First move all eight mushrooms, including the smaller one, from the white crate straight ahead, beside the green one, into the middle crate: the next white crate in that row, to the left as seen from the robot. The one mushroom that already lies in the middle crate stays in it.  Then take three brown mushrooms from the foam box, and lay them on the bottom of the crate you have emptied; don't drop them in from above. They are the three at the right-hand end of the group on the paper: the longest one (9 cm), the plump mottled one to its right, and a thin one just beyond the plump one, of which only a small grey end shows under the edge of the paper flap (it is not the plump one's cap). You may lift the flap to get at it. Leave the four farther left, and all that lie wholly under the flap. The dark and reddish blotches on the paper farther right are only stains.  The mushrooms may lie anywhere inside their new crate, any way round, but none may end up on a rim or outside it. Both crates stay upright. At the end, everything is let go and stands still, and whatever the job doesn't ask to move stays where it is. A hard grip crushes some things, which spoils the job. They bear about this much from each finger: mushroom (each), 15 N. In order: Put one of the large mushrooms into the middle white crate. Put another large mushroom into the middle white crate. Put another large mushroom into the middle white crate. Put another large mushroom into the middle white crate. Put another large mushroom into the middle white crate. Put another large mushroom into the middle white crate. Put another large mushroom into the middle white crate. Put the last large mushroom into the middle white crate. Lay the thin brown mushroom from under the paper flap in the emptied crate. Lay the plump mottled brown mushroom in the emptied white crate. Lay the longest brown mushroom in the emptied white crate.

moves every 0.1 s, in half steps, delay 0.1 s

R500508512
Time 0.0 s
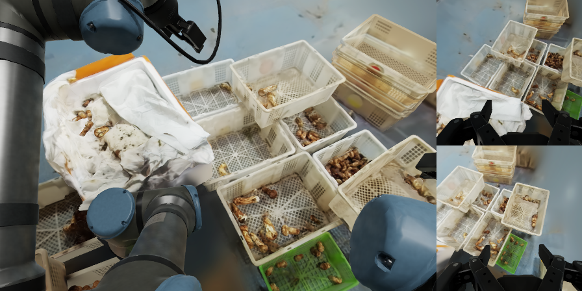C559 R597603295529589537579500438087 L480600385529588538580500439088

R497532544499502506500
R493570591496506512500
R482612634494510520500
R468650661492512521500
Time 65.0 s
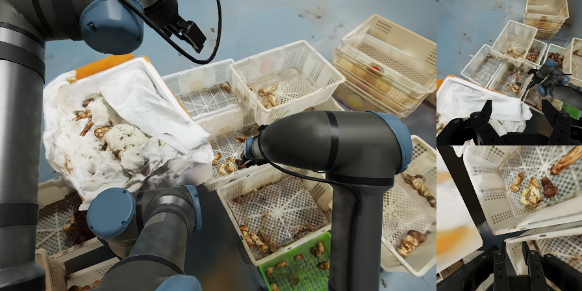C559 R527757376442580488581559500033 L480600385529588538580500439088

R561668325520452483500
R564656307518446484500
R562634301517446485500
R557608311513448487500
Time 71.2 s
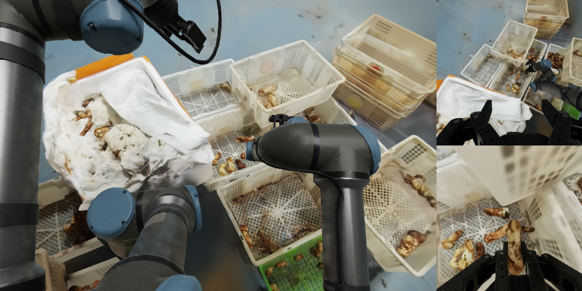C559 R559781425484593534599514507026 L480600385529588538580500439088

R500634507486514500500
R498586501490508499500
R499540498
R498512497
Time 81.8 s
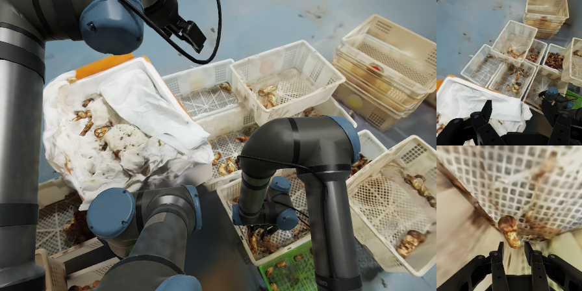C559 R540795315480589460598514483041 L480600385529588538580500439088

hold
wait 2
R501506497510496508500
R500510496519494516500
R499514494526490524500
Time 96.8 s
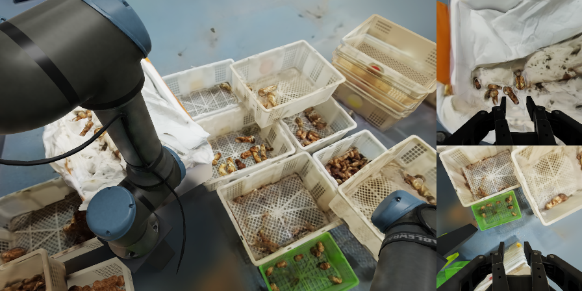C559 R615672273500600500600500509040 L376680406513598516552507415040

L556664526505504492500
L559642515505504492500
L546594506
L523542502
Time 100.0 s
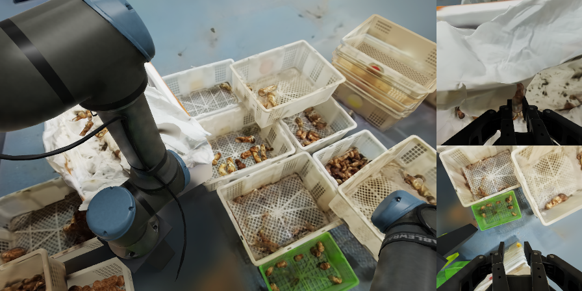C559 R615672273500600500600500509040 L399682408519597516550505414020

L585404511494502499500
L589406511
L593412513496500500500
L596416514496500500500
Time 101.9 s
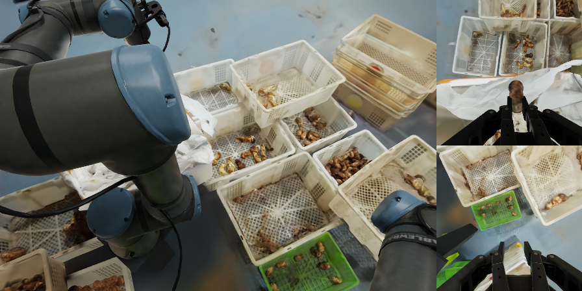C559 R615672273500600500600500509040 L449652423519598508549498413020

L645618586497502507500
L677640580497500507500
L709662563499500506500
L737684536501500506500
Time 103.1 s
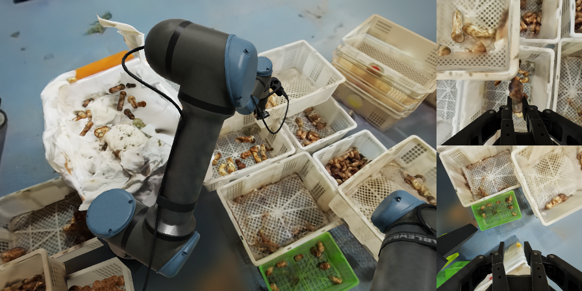C559 R615672273500600500600500509040 L554739421512599512549504413020

L618644368504500500500
L614658339503500498500
L599640353
L570626355503500498500
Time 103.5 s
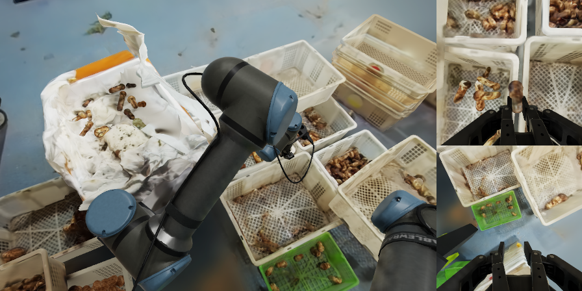C559 R615672273500600500600500509040 L573763397513598514549506413020

L561632340505500497500
L564670286504500495500
L536642315503500493500
L515612347
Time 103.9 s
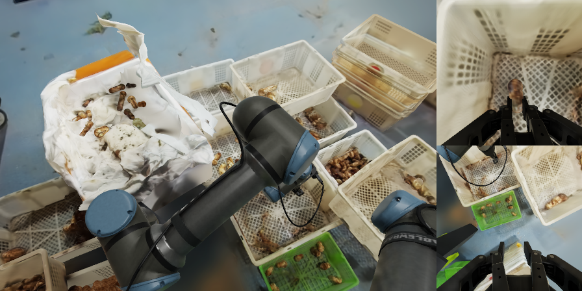C559 R615672273500600500600500509040 L584788367516597517549507413020

L503582387502500496500
L497550431
L498522471
L499506491
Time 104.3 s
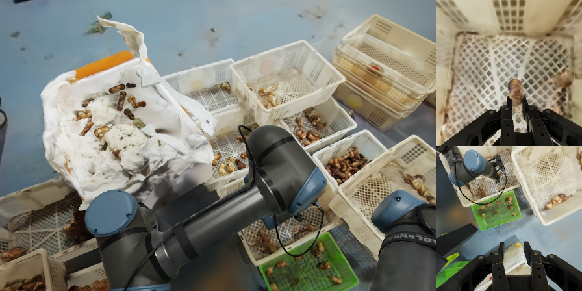C559 R615672273500600500600500509040 L585801348518597518550507413020

hold
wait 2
L501514502
L503524505
L506532506
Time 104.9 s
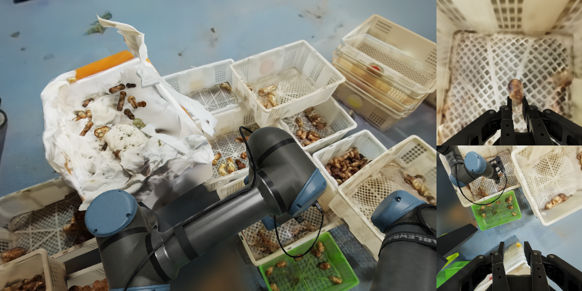C559 R615672273500600500600500509040 L586804347518597518550507413020

L503524505
L501514502
L498504501
L500500500500500500511
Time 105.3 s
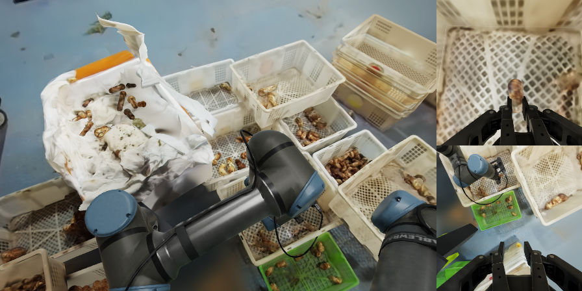C559 R615672273500600500600500509040 L586807348518597518550507413020

L500500500500500500511
L500500500500500500510
hold
L489454493
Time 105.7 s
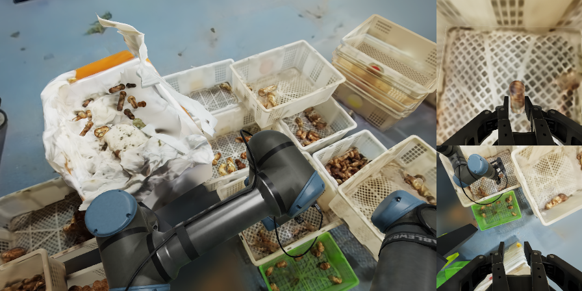C559 R615672273500600500600500509040 L586807348518597518550507413031

L476406489
L468370487501498502500
L467370492
L462372495499498503525
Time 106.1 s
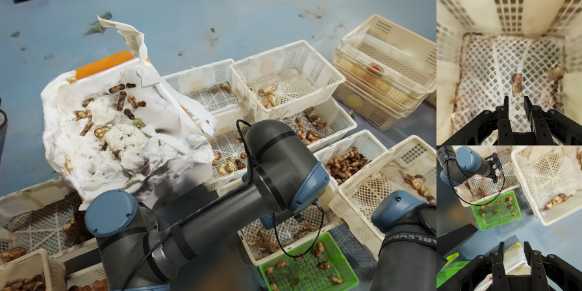C559 R615672273500600500600500509040 L581791346517597518550507414031

L460372497499500503525
L460372499498498504524
L455374500499498503512
L454374502499498503500
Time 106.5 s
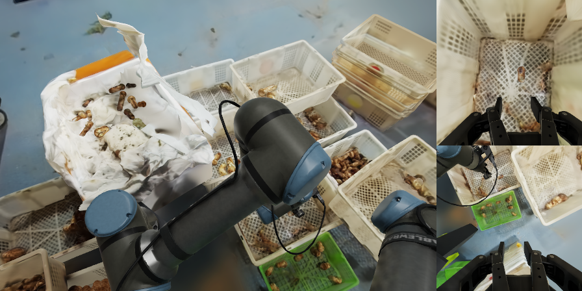C559 R615672273500600500600500509040 L572765345514598517551508414055

L453376501500500504500
L453376504
L451376505499498506500
L449376506
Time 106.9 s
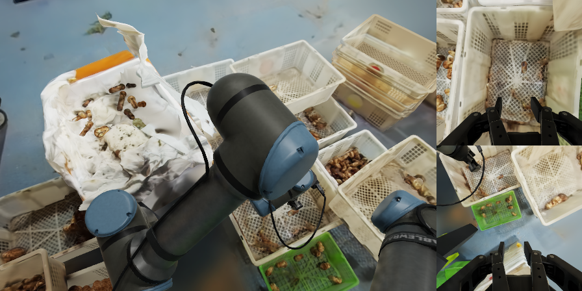C559 R615672273500600500600500509040 L565746345512598517551509414055

L449376506499498506500
L448378507
L449378508499498506500
L448378507
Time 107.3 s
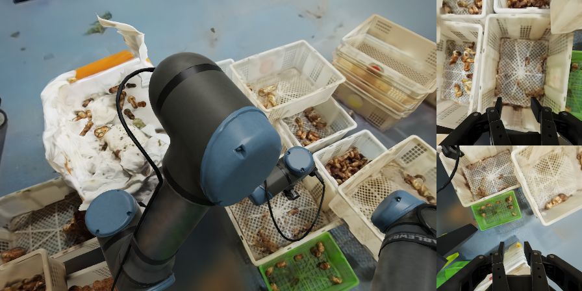C559 R615672273500600500600500509040 L554721346508598516552510415055

L448378507499498506500
L445378506
L446378508499498506500
L446380508499498506500
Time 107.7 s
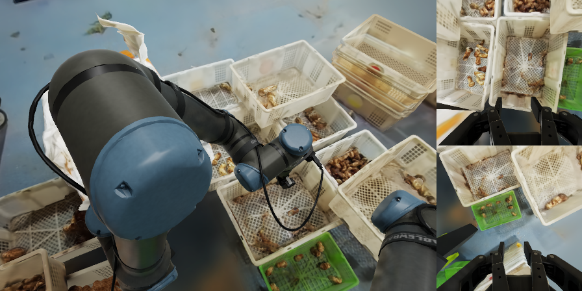C559 R615672273500600500600500509040 L545701347505599515552510415055

L447380509500498507500
L445378510
L445378510500500504500
L444378509499498506500
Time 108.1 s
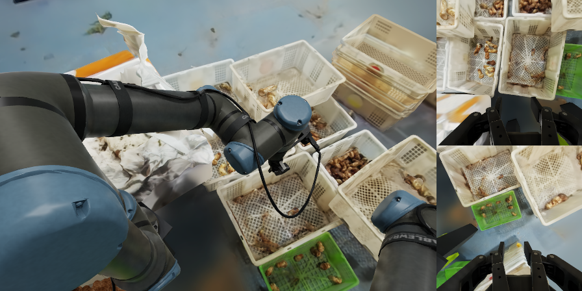C559 R615672273500600500600500509040 L534676349501599515552512416055

L444380509499498506500
L443380510499498506500
L444380512500498504500
L444380512501498506500
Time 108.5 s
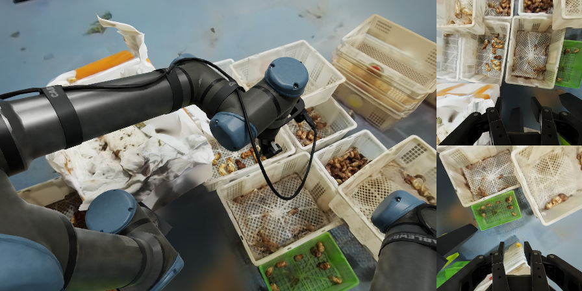C559 R615672273500600500600500509040 L524657350497599514553513416055

L443380510500498504500
L443380510499500506500
L443380510499498506500
L444380512500498507500
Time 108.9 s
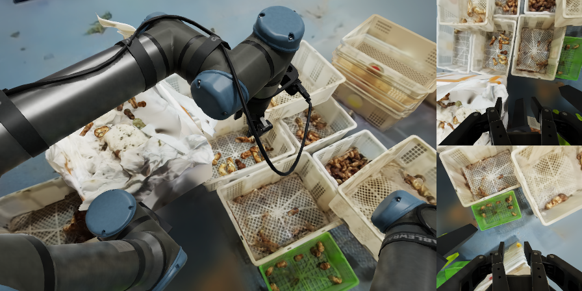C559 R615672273500600500600500509040 L513633353493599513553515417055

L441382511500498507500
L464426506
L485468502
hold
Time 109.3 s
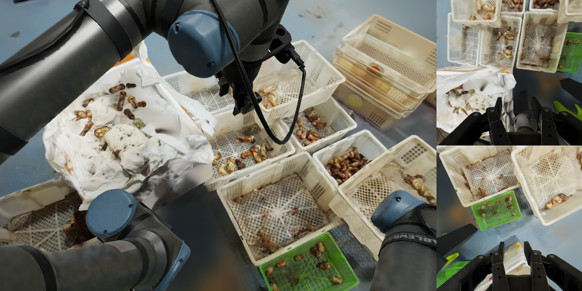C559 R615672273500600500600500509040 L506618354490599513553516417055

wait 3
L496502505
L489508521
L475516544499498498500
L460526568
L443536587498498497500
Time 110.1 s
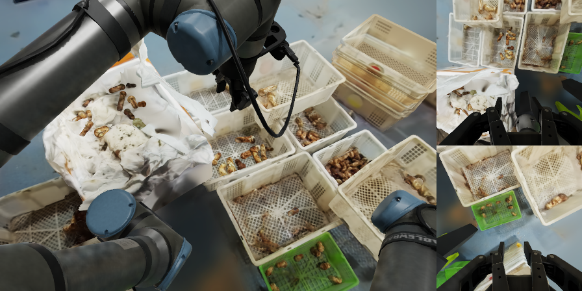C559 R615672273500600500600500509040 L503620359490599513554516417055

L426542600498498497500
L403548610
L381552612499498498500
L360558608499498498500
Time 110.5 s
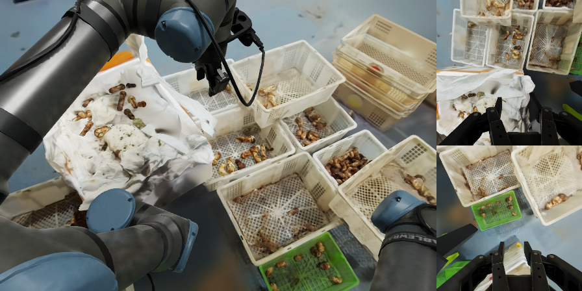C559 R615672273500600500600500509040 L485628381492599512555514418055

L343560600501496497500
L326560587
L312560570502496499500
L304560552503498501500
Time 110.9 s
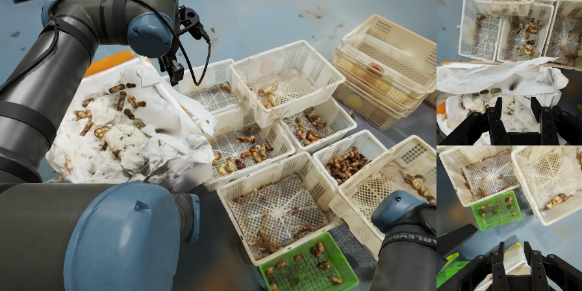C559 R615672273500600500600500509040 L454639398493599512557514419055

L303558531504498502500
L306554510502498503500
L318552491502496503500
L333548477503498505500
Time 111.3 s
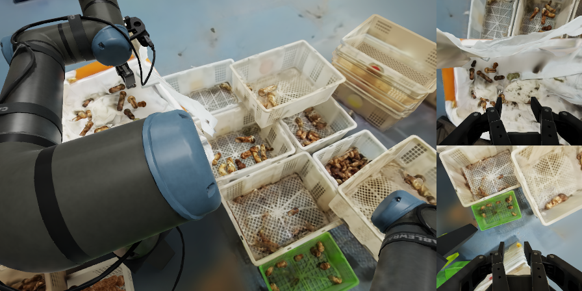C559 R615672273500600500600500509040 L422648401491599514558517420055

L351542468503498505500
L374534463
L398528465500498504500
L427522470
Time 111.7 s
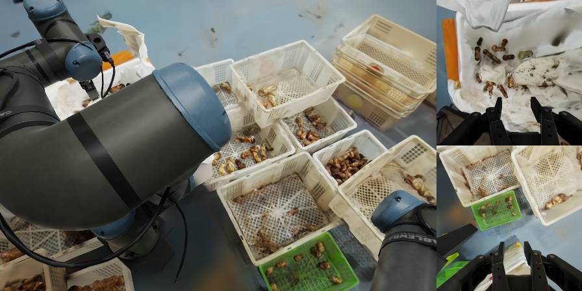C559 R615672273500600500600500509040 L393655395488598515558520421055

L457514480
L482508490
L497504499
hold
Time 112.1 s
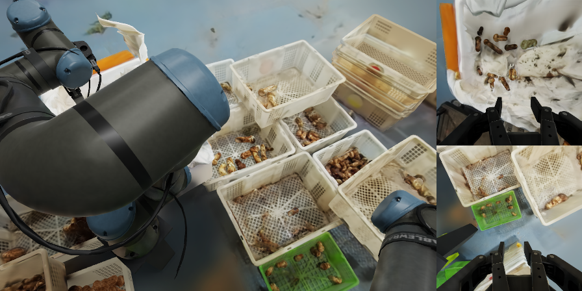C559 R615672273500600500600500509040 L388657393486598515558521421055

hold
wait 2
L498508501
L490530511
L480560522
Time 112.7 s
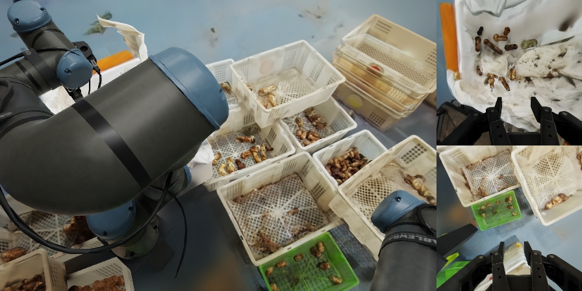C559 R615672273500600500600500509040 L387659393486598516558521421055

L471590530
L470610531
L473626529
L480632522
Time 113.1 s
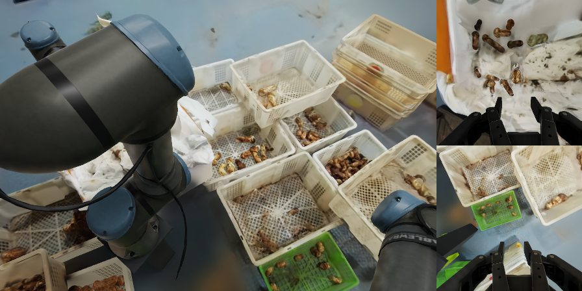C559 R615672273500600500600500509040 L382675398486598516558521421055

L490632514
L496622505
L503604501
L505580497
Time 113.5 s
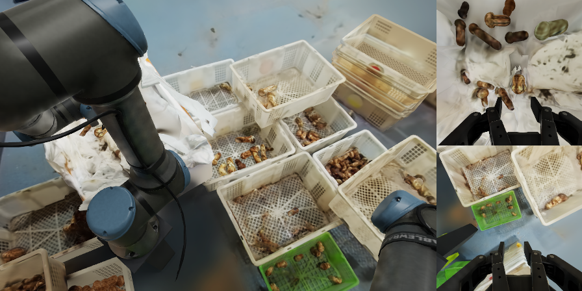C559 R615672273500600500600500509040 L380698401486598516558521421055

L505550497
L502522496
L502504499
hold
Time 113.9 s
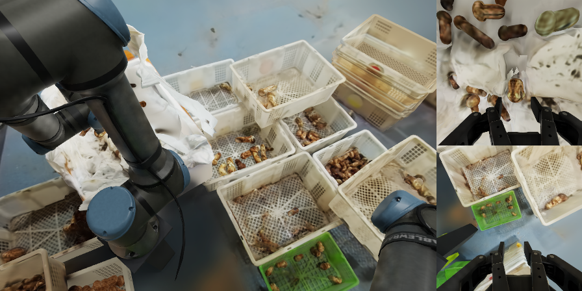C559 R615672273500600500600500509040 L381706400487598515558520421055

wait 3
L498512501
L497524502
L497534502
L497534502
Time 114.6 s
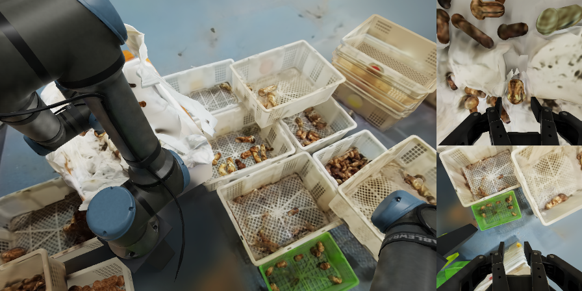C559 R615672273500600500600500509040 L381709401486598516558521421055

L498524501
L497524502
L497526502
L496534505
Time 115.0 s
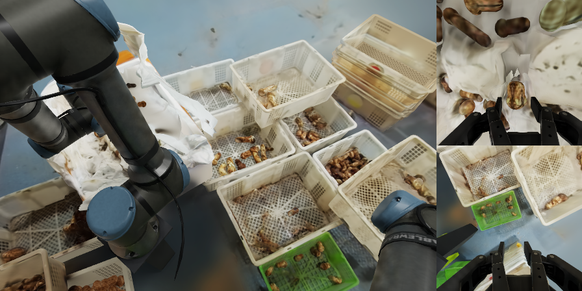C559 R615672273500600500600500509040 L380714401487598515558520421055

L496532505
L496522505
L498512501
hold
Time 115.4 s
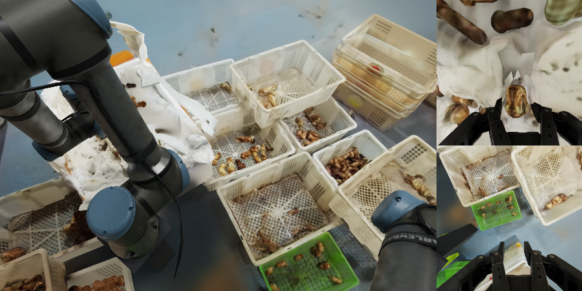C559 R615672273500600500600500509040 L380718402487598515558520421055

L500502500500500500484
L500500500500502500484
L500502500500500500484
hold
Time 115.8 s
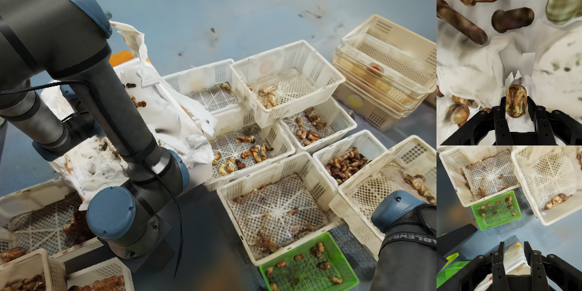C559 R615672273500600500600500509040 L380718402486598515558521421040

L508454495
L515406490
L522370491
L526372493497500499500
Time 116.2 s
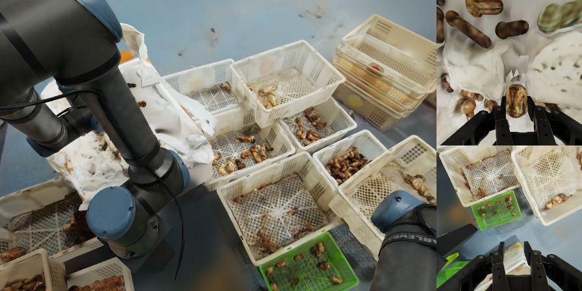C559 R615672273500600500600500509040 L382706400487598515559520421039

L533374496
L538374497
L546378498498500501500
L551378499
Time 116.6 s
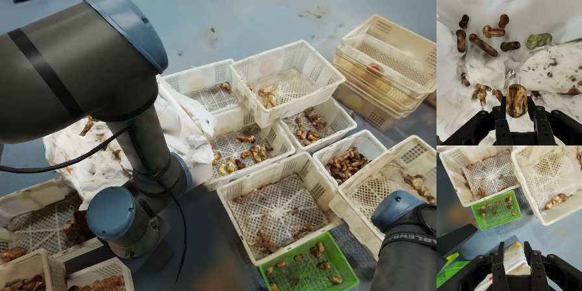C559 R615672273500600500600500509040 L388686400487598514559518421039

L558384499497500499500
L563388499
L570392499497500499500
L574394498
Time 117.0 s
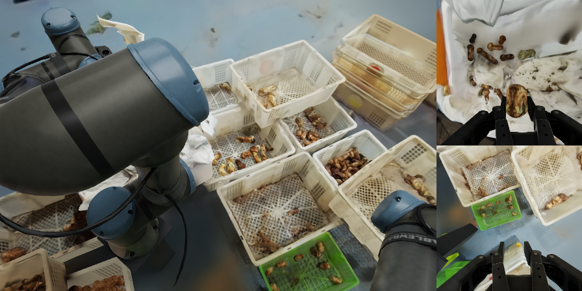C559 R615672273500600500600500509040 L399665399488599512559517421039

L581396497497500499500
L583400498
L588404497497500499500
L591408498
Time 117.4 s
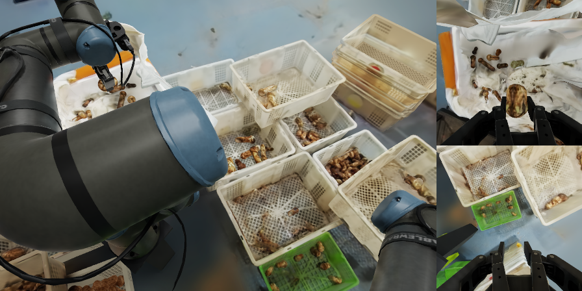C559 R615672273500600500600500509040 L416644399488599510559515421039

L594410496497500499500
L597414496
L598416495498500501500
L601420496498500501500
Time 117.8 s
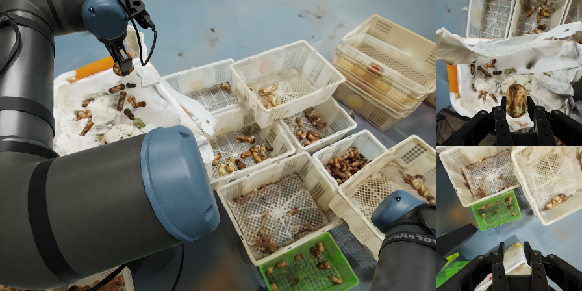C559 R615672273500600500600500509040 L434628398488599508559514420039

L603424495
L606426496497500499500
L566454497
L528480499
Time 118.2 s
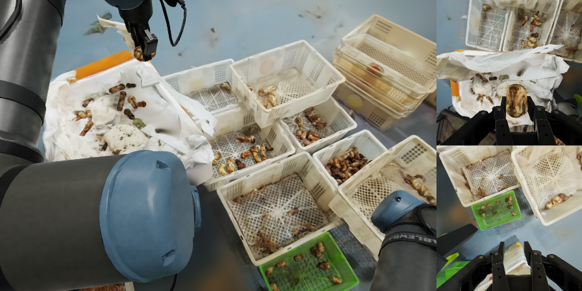C559 R615672273500600500600500509040 L452615397488599507559512420039

hold
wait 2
L504502507
L515514521
L533534545
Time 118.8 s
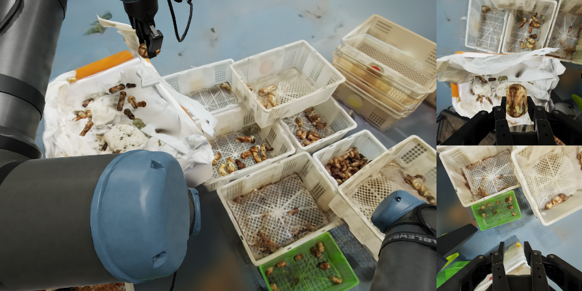C559 R615672273500600500600500509040 L452616398488599507559512420039

L555556569
L579578585
L606600594
L633626596
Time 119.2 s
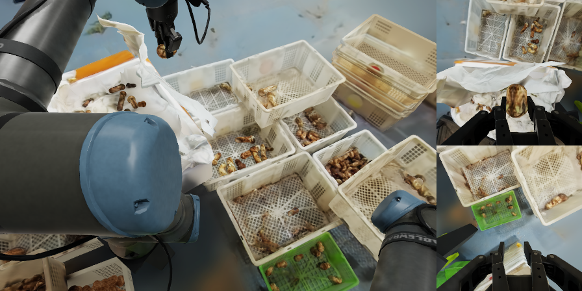C559 R615672273500600500600500509040 L463627410488599507559512420039

L659652589
L685678573
L707700548
L723724517503500501500
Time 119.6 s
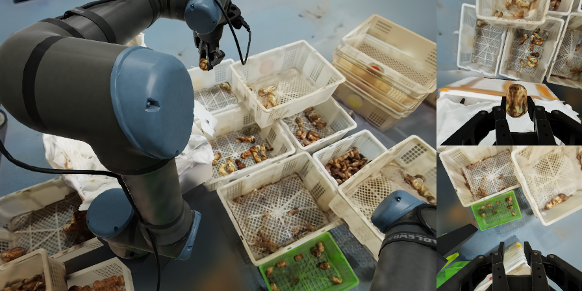C559 R615672273500600500600500509040 L493656426488599507559512420039

L643648498
L644660474
L663694443501500502500
L645672445
